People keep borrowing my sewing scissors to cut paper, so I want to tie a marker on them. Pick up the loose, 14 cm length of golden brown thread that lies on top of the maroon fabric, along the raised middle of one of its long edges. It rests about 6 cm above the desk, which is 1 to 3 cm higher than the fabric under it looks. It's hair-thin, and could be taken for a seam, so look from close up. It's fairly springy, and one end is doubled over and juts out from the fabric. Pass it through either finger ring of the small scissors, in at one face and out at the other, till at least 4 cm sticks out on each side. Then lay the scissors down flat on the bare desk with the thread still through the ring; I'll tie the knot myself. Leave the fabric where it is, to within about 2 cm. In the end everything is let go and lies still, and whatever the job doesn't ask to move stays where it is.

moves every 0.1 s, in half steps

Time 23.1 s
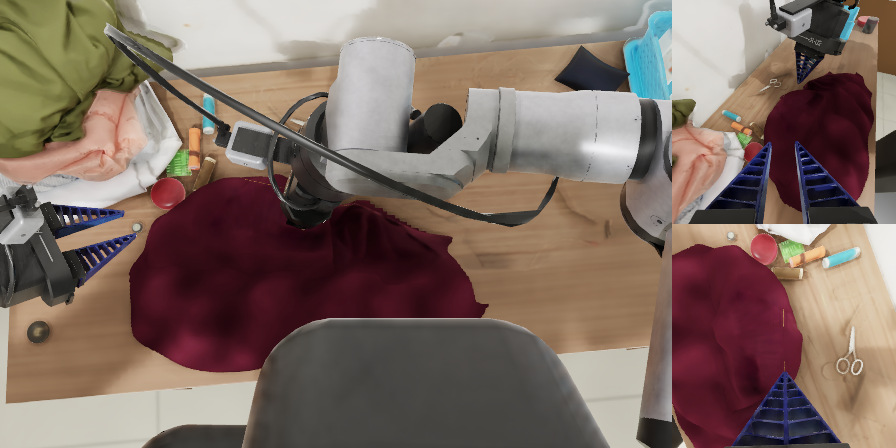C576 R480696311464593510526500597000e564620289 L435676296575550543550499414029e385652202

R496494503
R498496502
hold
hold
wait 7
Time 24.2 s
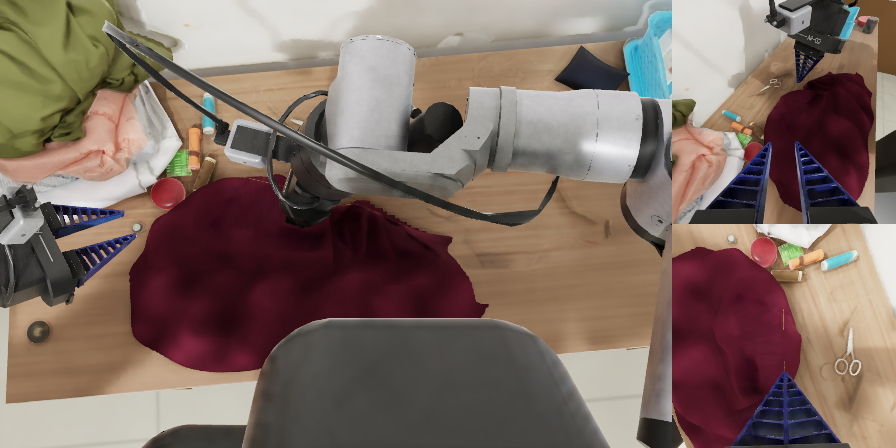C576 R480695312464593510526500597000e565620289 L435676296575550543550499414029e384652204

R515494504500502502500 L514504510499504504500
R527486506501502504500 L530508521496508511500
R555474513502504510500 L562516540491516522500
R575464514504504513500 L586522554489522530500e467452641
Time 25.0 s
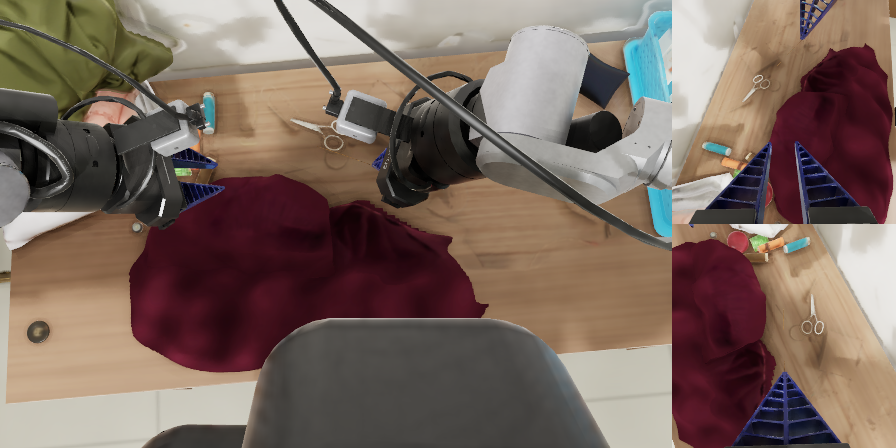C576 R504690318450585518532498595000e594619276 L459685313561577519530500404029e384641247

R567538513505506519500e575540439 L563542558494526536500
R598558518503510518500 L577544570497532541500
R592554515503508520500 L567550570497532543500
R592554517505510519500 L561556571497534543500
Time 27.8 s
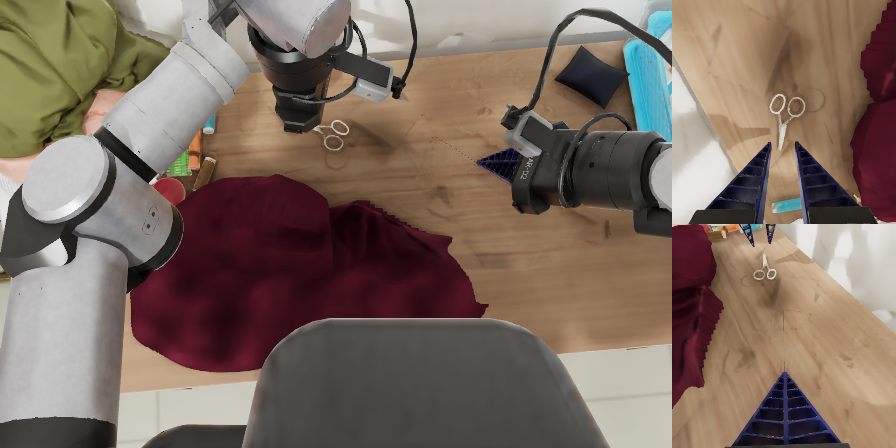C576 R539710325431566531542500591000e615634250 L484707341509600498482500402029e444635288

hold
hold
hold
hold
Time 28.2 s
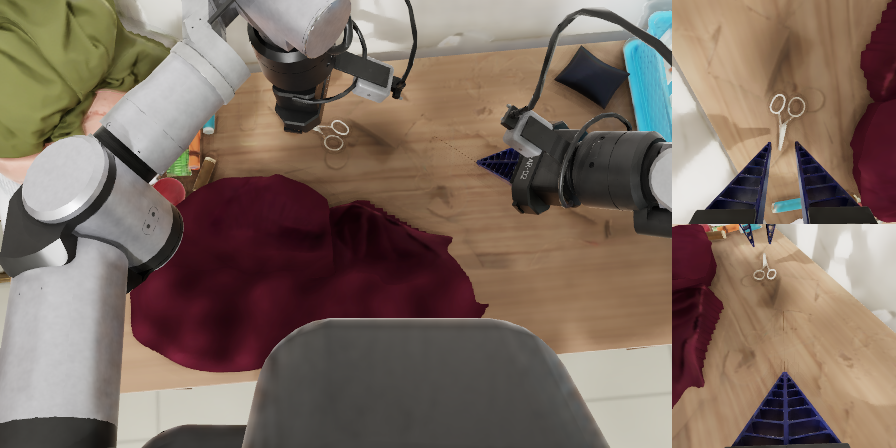C576 R539710325431566531542500591000e615634250 L484707341509600498482500402029e444635288

hold
hold
hold
hold
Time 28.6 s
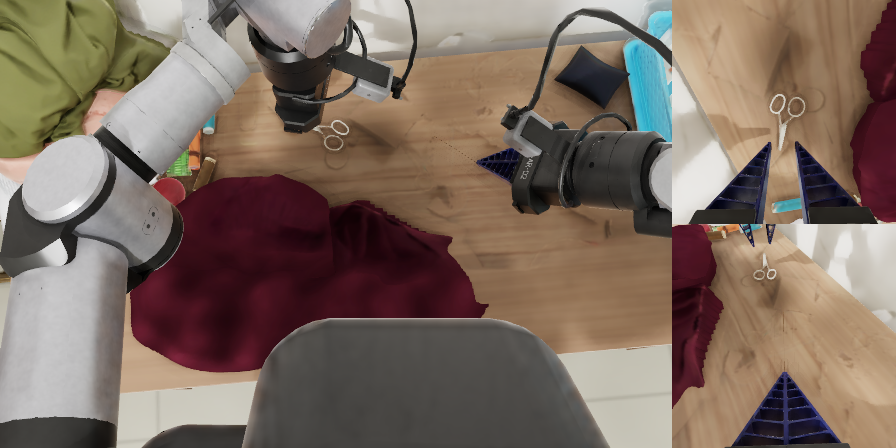C576 R539710325431566531542500591000e615634250 L484707341509600498482500402029e444635288

hold
hold
hold
hold
hold
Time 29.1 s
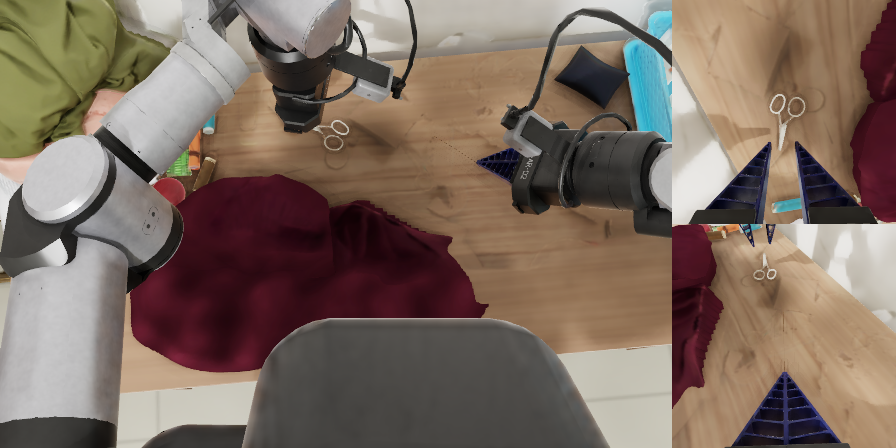C576 R539710325431566531542500591000e615634250 L484707341509600498482500402029e444635288

hold
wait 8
L500506500500500500490
L500514500500500500490
L498524500500500500495
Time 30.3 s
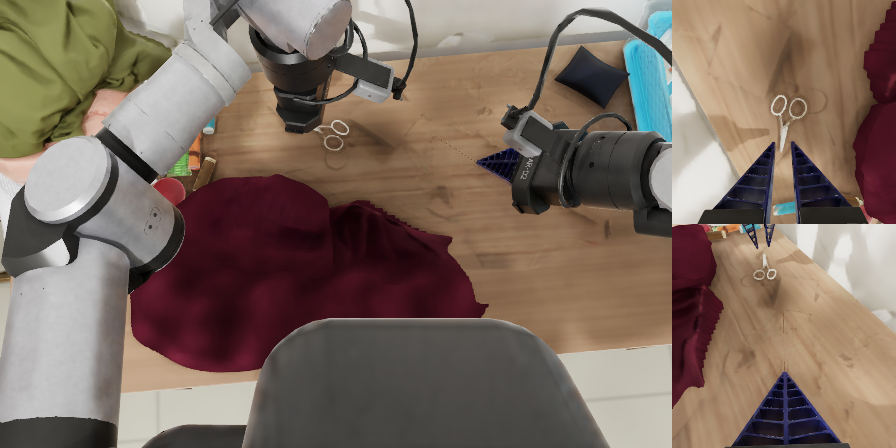C576 R539710325431566531542500591000e615634250 L484709341509600499482500402020e445635288

L498530500
L498530498
L498526498
L498520498
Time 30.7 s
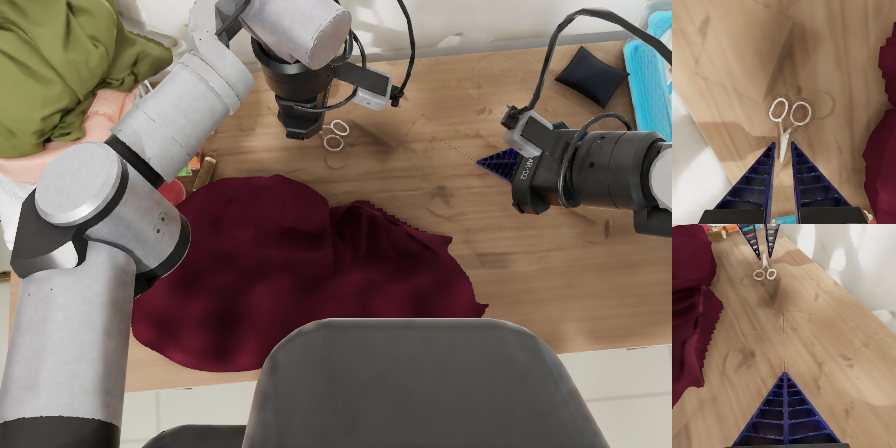C576 R539710325431566531542500591000e615634250 L484714341509600499482500402020e446638288

L500516498
L500512500
L498510498e498492502
L498506498e496490503
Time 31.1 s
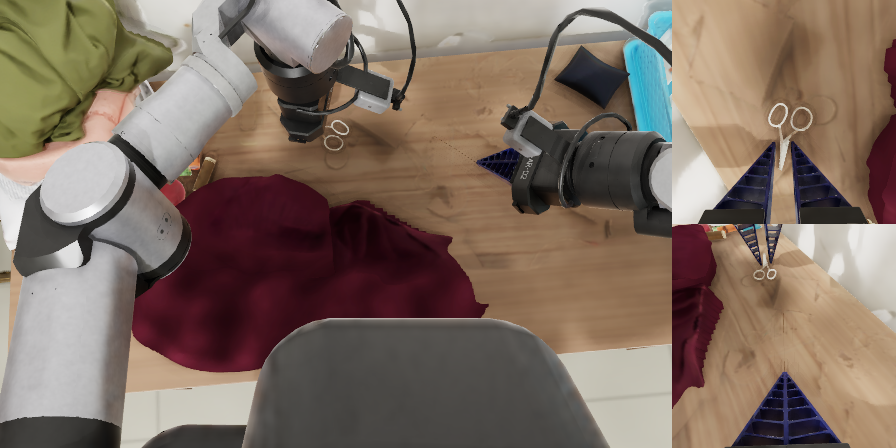C576 R539710325431566531542500591000e615634250 L485716341509600498482500402020e446637288

L494502501
L496502501
L496502499
L498502498
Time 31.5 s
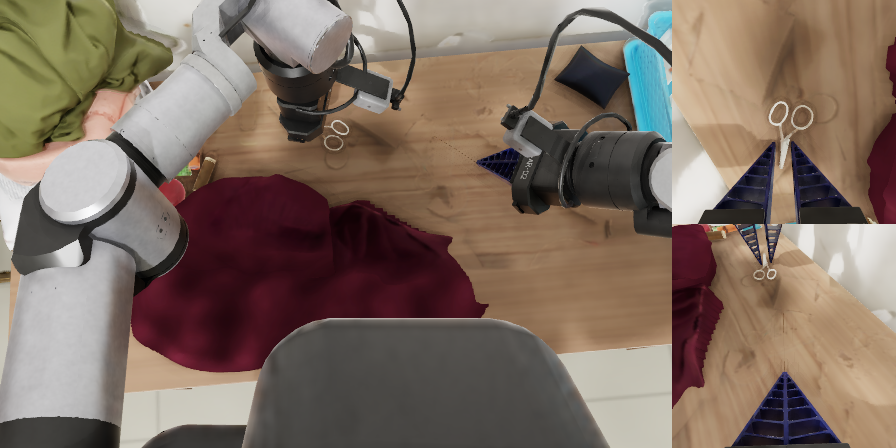C576 R539710325431566531542500591000e615634250 L485716341509600499482500402020e446637288

hold
hold
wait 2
L498502500500498500488
L498502500500498500488
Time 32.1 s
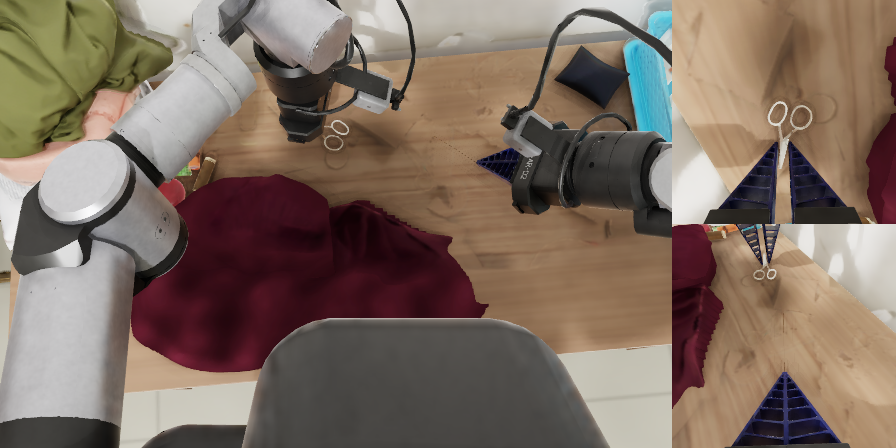C576 R539710325431566531542500591000e615634250 L484716341509600498482500402012e446637288

L498502500500500500494
hold
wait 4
L500496500
L498492500
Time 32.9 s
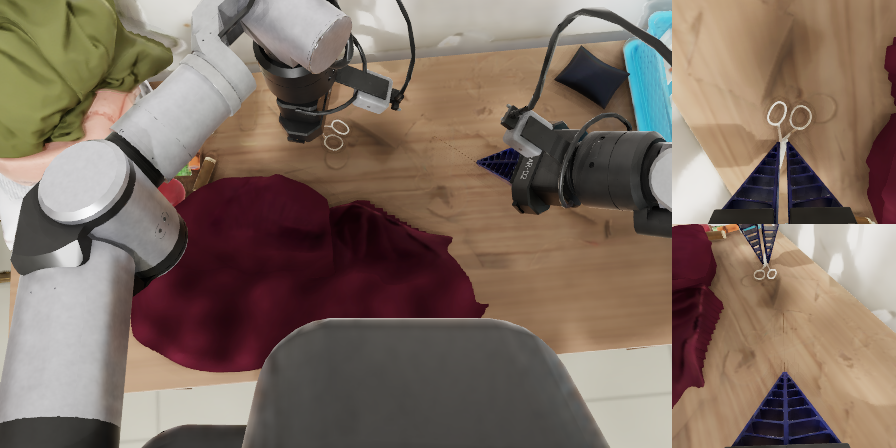C576 R539710325431566531542500591000e615634250 L484716341509600498482500402009e446637288

L498482502
L502474502
L507470503
L505474503
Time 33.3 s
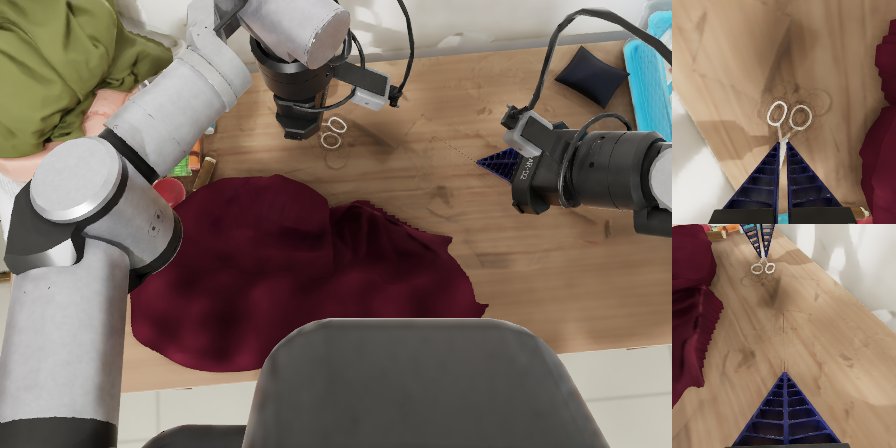C576 R539710325431566531542500591000e615634250 L484713341508600498482499402009e445636288

L505482503
L505490503
L505492503
L504492501
L504492501
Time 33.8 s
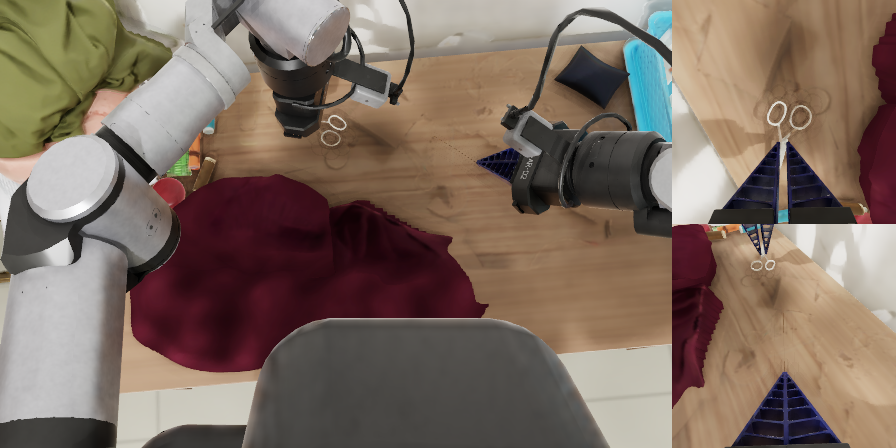C576 R539710325431566531542500591000e615634250 L484712341508600498482500402009e445635288

L504494501
L502496502
L502496502
hold
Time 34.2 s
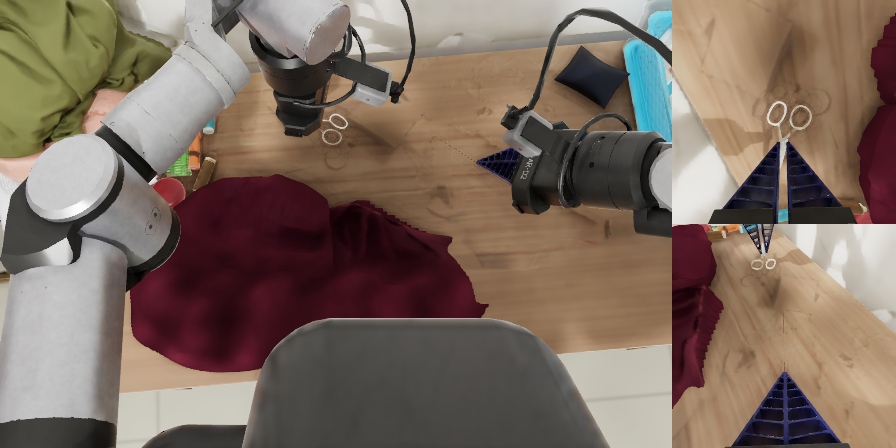C576 R539710325431566531542500591000e615634250 L484711341509600498482500402009e445635289

hold
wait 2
L506496497498492498500
R498500500 L511492494493484497500
R496500503 L525482490489470494500
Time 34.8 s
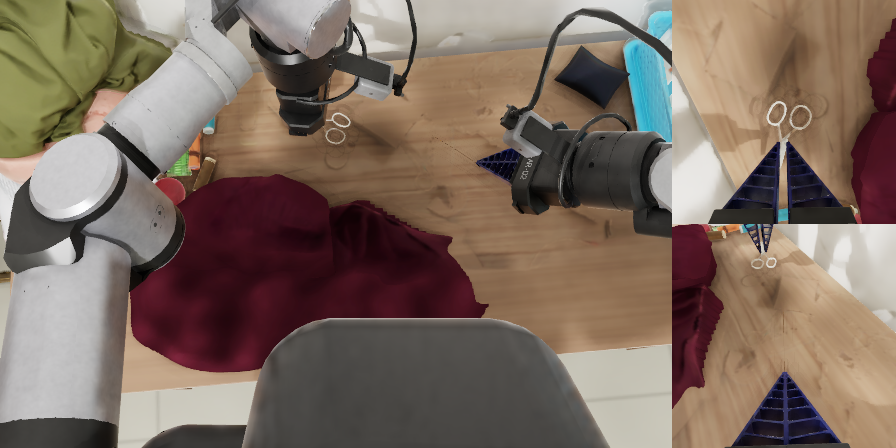C576 R539710325431566531542500591000e615634250 L486710340511599496491497400009e447634289

R494500503 L534476488485456492500
R495500505 L538474487482452491500
R492500503 L538476485482450491500
R492500503 L536482486482450491500
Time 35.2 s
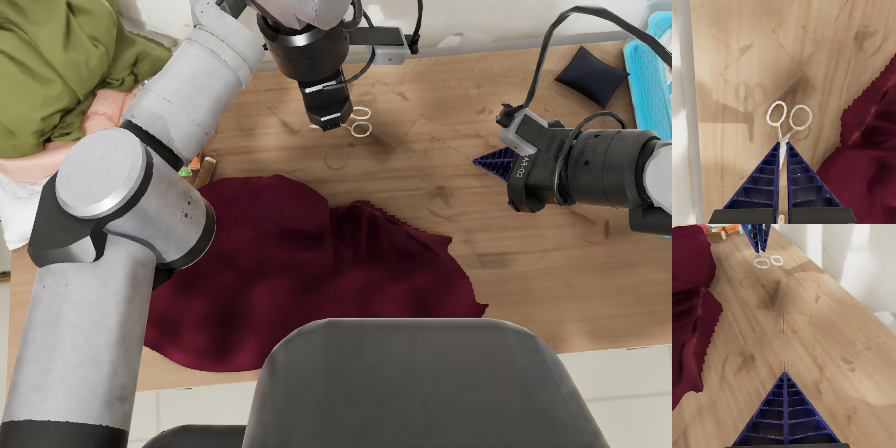C576 R538710326431566531542500591000e614634251 L493705337520597489526483405009e453631289

R492500503 L538488485482450489500
R492500503 L538494483480448489500
R493500505 L536500484480450491500
R493498505 L538502483482450491500
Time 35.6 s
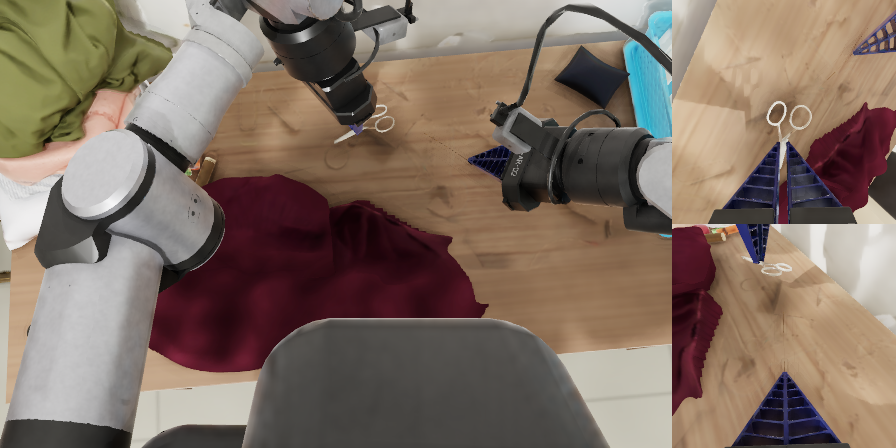C576 R536710326431566531542500591000e614635252 L501703334532594485559468426009e454632288

R495498505 L538502485482452489500
R494500503 L532502486484458490500
R494500503 L529502489487462492500
R496500503 L521502490491476493500
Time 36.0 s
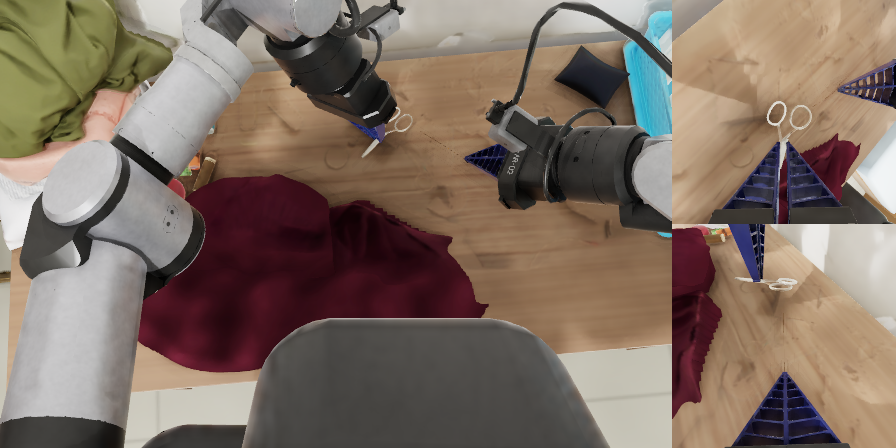C576 R535710327431566531542500591000e613635253 L508703331542590486575457450009e448637288

R496500503 L513502494495486495500
L506500499498492498500
hold
hold
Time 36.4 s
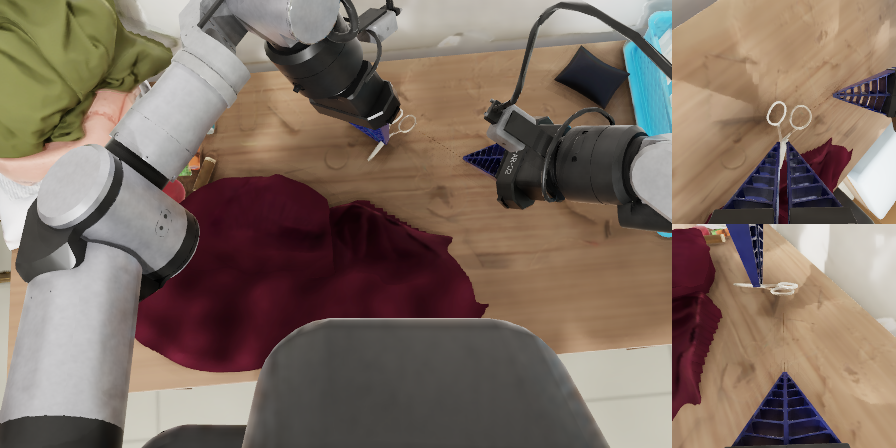C576 R535710327431566531542500591000e613635253 L509704331544589487577455455009e446638288

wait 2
R494496503
R489492504
R481488507
R473486509
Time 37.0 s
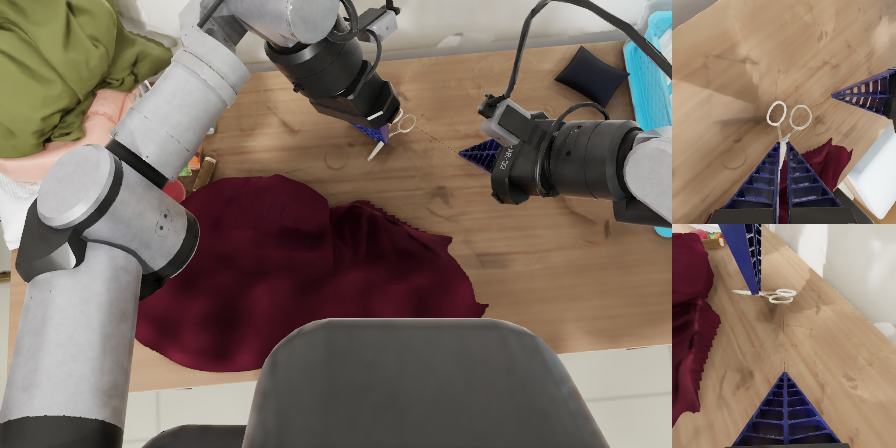C576 R533708329432566532542500591000e612635255 L509703331544589487577455455009e446638288

R469490511 L500506500
R469496511 L500510500
R468506514 L502520498
R466512516 L500528498
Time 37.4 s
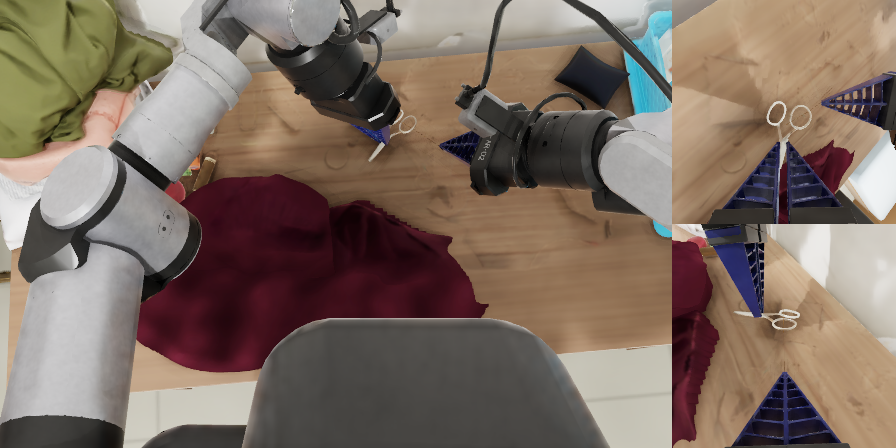C576 R526708331432566531542500591000e609636259 L509706331544589487577455455009e447639287

R468514514 L498534498
R470514513 L498534498
R477514510 L500530498
R485512507 L500524498
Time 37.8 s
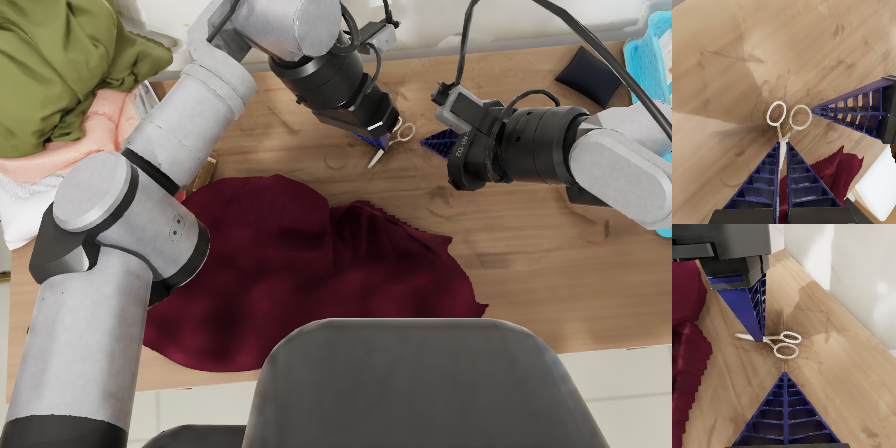C576 R520711333431566531542500591000e605639263 L509711331544589487577455455009e449641287

R494506503 L500512500
L498506498
hold
hold
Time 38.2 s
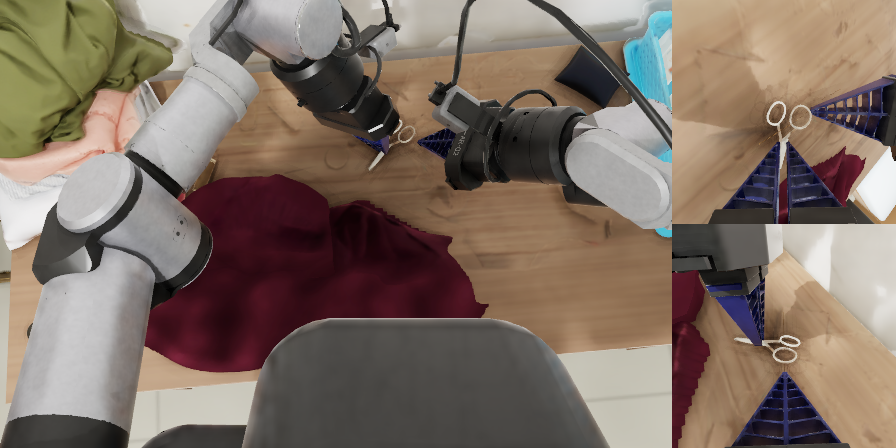C576 R520712334431566531542500591000e605639263 L509712330544589486577455455009e449641287

hold
hold
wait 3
R500500500500500500516
R500500500500500500516
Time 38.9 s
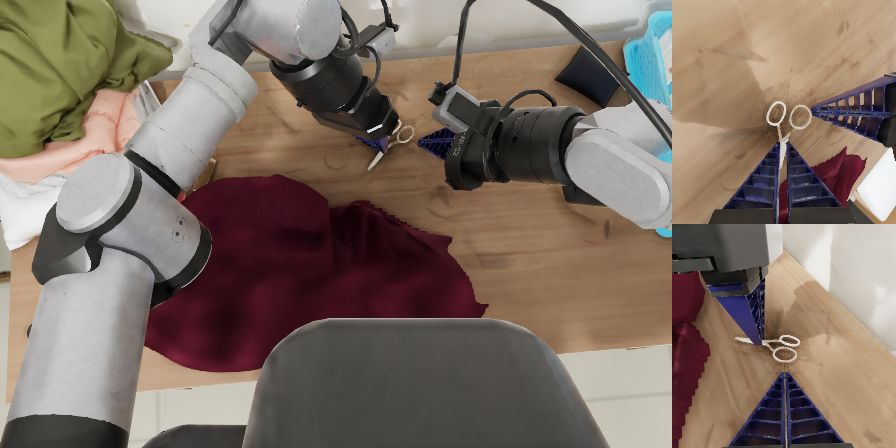C576 R520712334431566531542500591009e605639263 L509713331544589487577455455009e449641287

R500500500500500500511
hold
hold
hold
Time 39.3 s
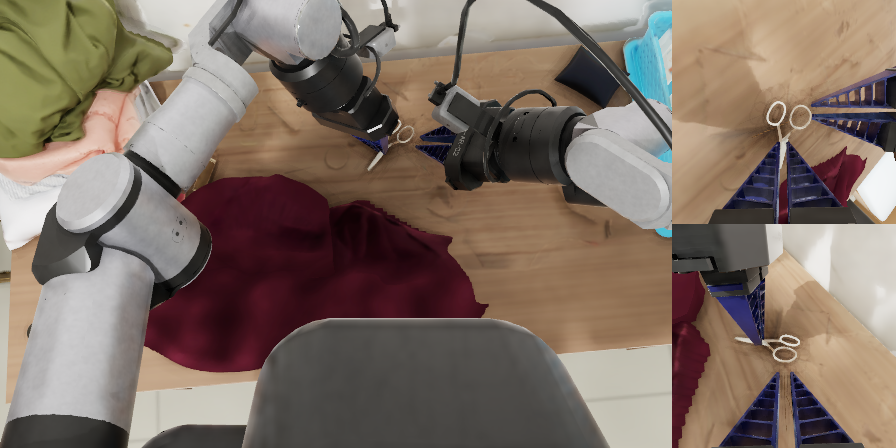C576 R520712334431566531542500591014e605639263 L509713331544589487577455455009e449641287

hold
R511494496 L500500502502500502500
R521486492 L500500502503500506500
R542474485 L500504500509502519500
R555464475 L500504500513502530500
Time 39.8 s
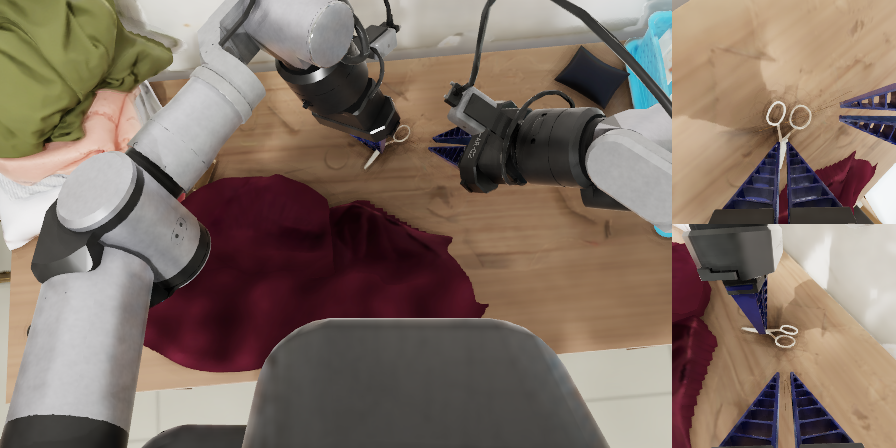C576 R526708331431566531542500591014e609636260 L508714331535593491582465454009e450641287

R560460474 L506504497516504536500
R556460474 L504506499519502539500
R545470480 L504506497516502536500
R534478484 L504504497516504532500
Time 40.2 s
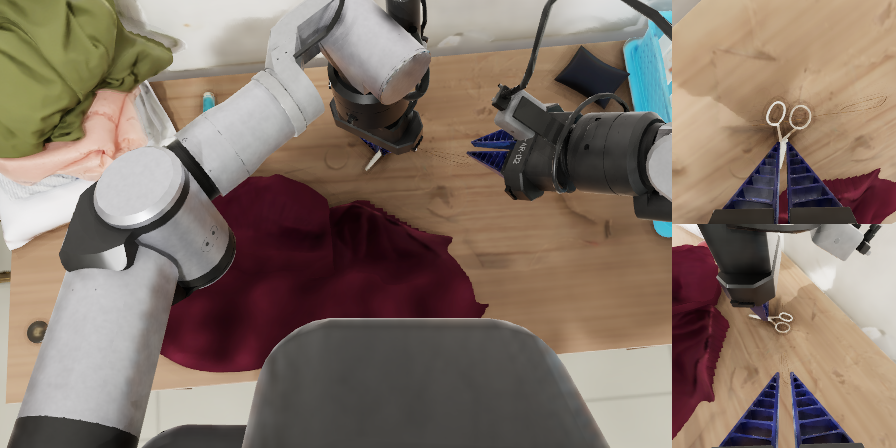C576 R536701327431566532542500591014e615629252 L508715331509600502587493451009e458638286

R518488489 L500504500510502523500
R511492494 L502504500506502511500
R504498497
R504498499
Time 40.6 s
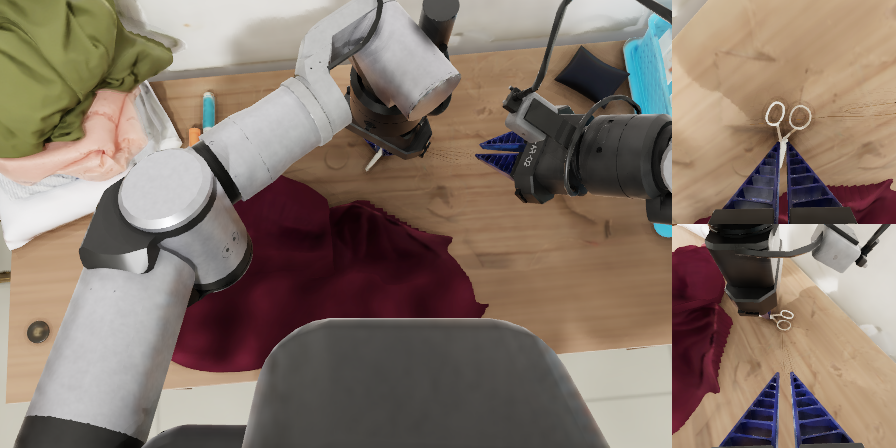C576 R538699326431566531542500591014e616628250 L508716331502600506587501450009e462637285

hold
hold
hold
hold
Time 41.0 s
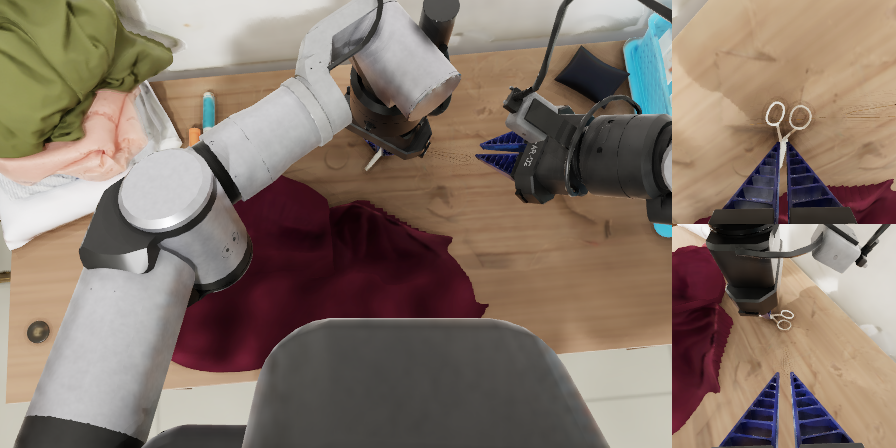C576 R538699326431566531542500591014e616628250 L508716331502600506587502450009e462637285

hold
L500502498500500502511
L500502498500500500511
L502500500498500500506
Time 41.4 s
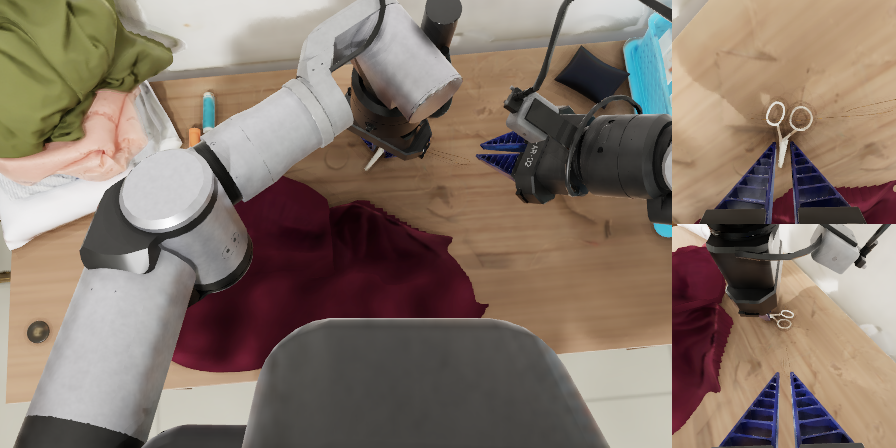C576 R538699326431566531542500591014e616627250 L508716331501600506586502450018e463637285

hold
hold
hold
L500492500
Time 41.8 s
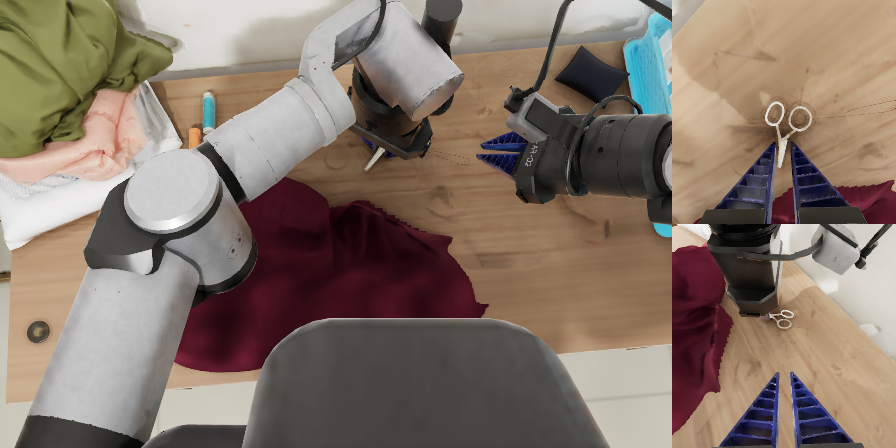C576 R538699326431566531542500591014e616627250 L508716331501600506587502450019e463636285

L500484500
L498466502
L500452502
L501446504
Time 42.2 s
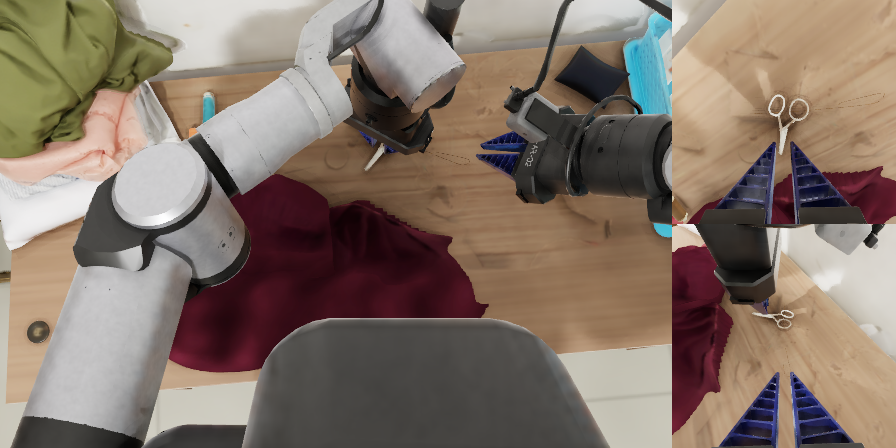C576 R538699326431566531542500591014e616627250 L508709331501600505587502450019e462634286

L503446504
L501458504
L502472502
L500486502e495482505
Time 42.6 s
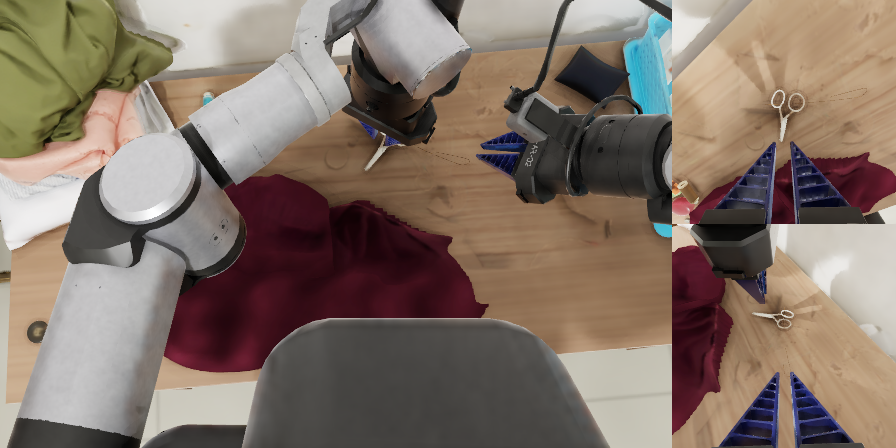C576 R538699326431566531542500591014e616627250 L508703331501600505587502450019e461631287

L500492502e494484503
L495496507
L499496504
L500496502
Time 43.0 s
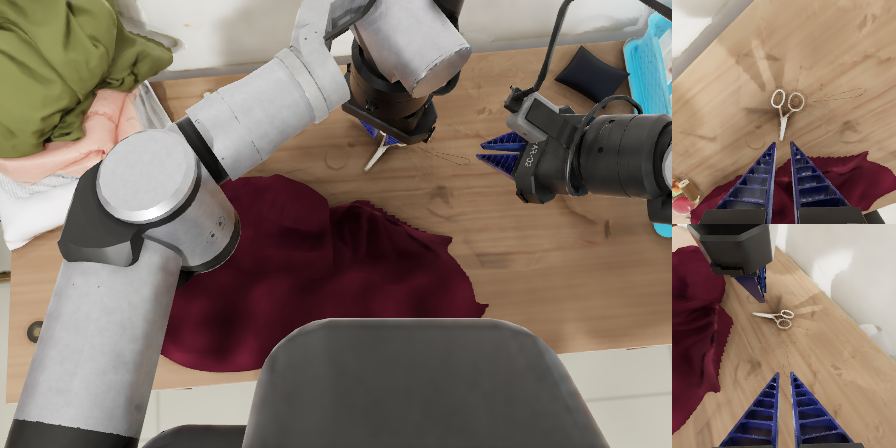C576 R538699326431566531542500591014e616627250 L508702331501600506587502450019e461629287

L500496502
hold
hold
hold
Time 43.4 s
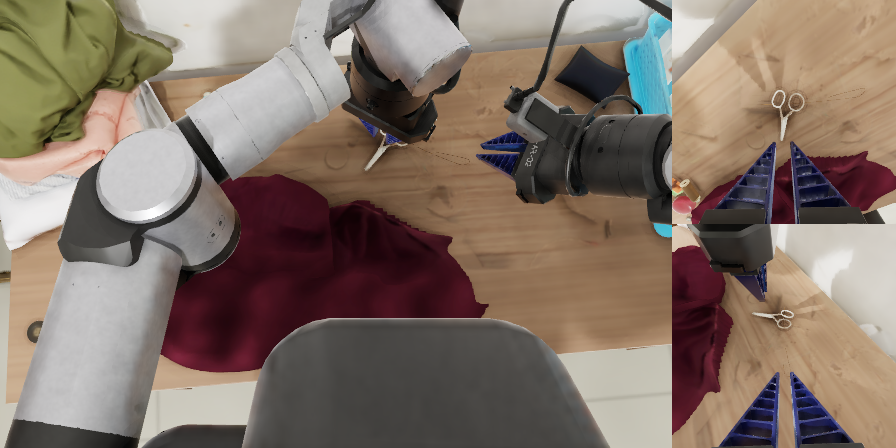C576 R538699326431566531542500591014e616627250 L508702331501600506587502450019e461629287

hold
hold
hold
hold
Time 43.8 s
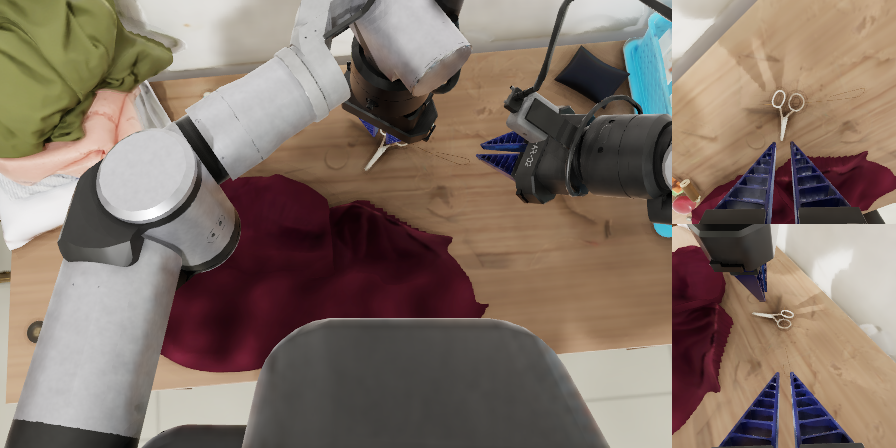C576 R538699326431566531542500591014e616627250 L508702331501600506587502450019e461629287

hold
hold
hold
hold
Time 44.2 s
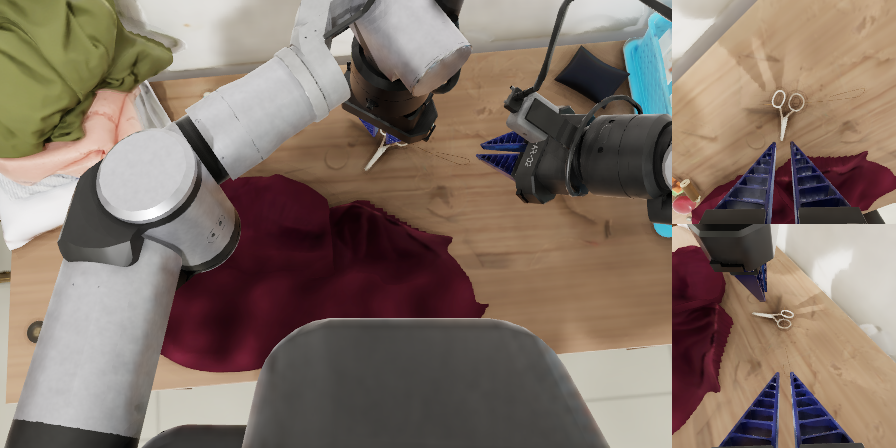C576 R538699326431566531542500591014e616627250 L508702331501600506587502450019e461629287

done
